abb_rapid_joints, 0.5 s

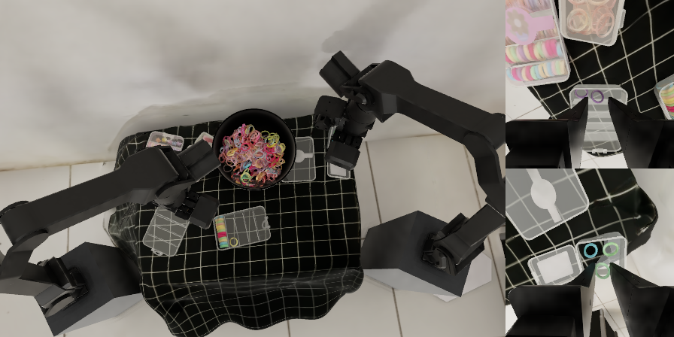R joints -28 104 71 -58 0 -30, 269 -227 41, 0 0 -100, 89 -46 0, 14. L joints 4 99 66 -59 -2 -30, 154 160 40, 0 7 -100, -48 -87 -6, 25. Camera -2 6 829, 27 -2 -96, -9 -100 0
T_ROB_R: MoveAbsJ [-27.7,103.8,71.2,-57.6,-0.5,-29.9], vmax, fine, tool0;
T_ROB_R: g_MoveTo 14.2;
T_ROB_L: MoveAbsJ [3.6,99.2,65.6,-59.5,-2.0,-29.7], vmax, fine, tool0;
T_ROB_L: g_MoveTo 24.8;

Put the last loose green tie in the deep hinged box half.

T_ROB_R: MoveAbsJ [-27.9,104.3,69.7,-55.6,-0.5,-30.1], vmax, fine, tool0;
T_ROB_R: g_MoveTo 8.2;
T_ROB_L: MoveAbsJ [3.6,100.1,63.6,-56.6,-2.0,-29.8], vmax, fine, tool0;
T_ROB_L: g_MoveTo 25.5;
